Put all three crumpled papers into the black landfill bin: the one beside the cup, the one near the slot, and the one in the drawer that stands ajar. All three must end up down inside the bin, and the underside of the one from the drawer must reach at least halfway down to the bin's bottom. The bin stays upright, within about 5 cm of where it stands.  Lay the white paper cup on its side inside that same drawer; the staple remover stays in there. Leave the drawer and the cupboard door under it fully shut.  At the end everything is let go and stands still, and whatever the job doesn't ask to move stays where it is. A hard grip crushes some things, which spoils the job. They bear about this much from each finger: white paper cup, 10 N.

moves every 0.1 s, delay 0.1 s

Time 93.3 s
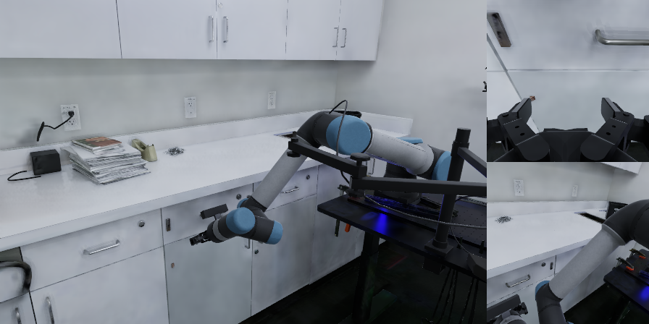C518 R466666519451559564580500560085

hold
hold
hold
hold
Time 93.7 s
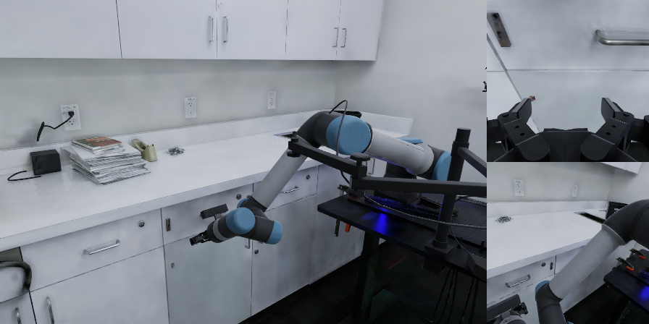C518 R466666519451559564580500560085

done
